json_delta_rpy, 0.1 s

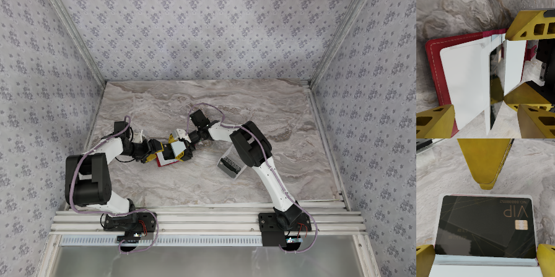R 310 153 27, -37 85 -37, 92 40 0, 84. L 280 218 55, 24 -65 -72, 25 -68 69, 50. Camera -167 -1 955, 50 0 -87, 0 -100 0

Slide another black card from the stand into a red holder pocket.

{"right": {"position": {"x": 0.9, "y": -0.4, "z": 0.1}, "rotation": {"roll": 0.0, "pitch": 0.0, "yaw": 0.2}, "grip": 0.87}, "left": {"position": {"x": 0.3, "y": -2.2, "z": -0.3}, "grip": 0.54}}
